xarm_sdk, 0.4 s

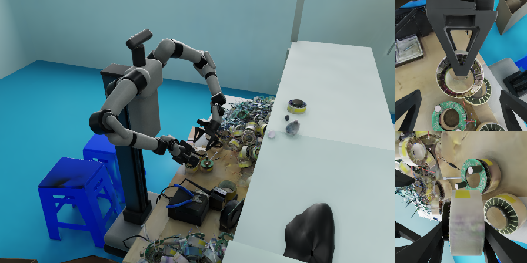R 274 -77 125, 34 71 -62, -26 -56 -79, 38. L 299 -27 158, -33 -69 -65, -90 43 -1, 84. Camera 726 -1209 1097, -29 77 -57, 94 35 0
right.set_servo_cartesian([274.4, -77.1, 125.0, -128.1, -0.2, -25.7])
right.set_gripper_position(358)
left.set_servo_cartesian([299.5, -26.9, 158.2, -179.5, -49.8, -115.9])
left.set_gripper_position(790)

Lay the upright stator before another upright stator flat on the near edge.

right.set_gripper_position(239)
left.set_servo_cartesian([291.3, -47.9, 133.8, -179.3, -49.5, -116.1])
left.set_gripper_position(801)
